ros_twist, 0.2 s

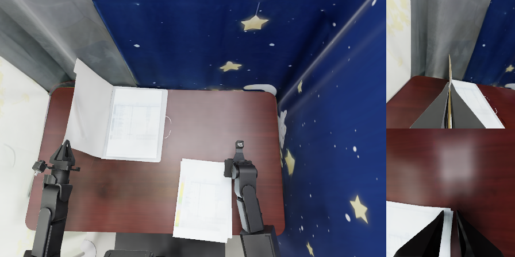R 364 -273 15, 29 13 -95, 1 -99 -13, 25. L 395 314 204, 100 -6 7, -8 -97 24, 2. Camera 211 -120 1078, 27 1 -96, 3 -100 0

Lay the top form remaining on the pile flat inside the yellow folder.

right_twist: {linear: {x: -0.006, y: -0.001, z: -0.008}, angular: {x: -0.02, y: 0.03, z: -0.02}}
right_gripper: {position: 0.025}
left_twist: {linear: {x: 0.000, y: 0.000, z: 0.000}, angular: {x: 0.00, y: 0.00, z: 0.00}}
left_gripper: {position: 0.000}
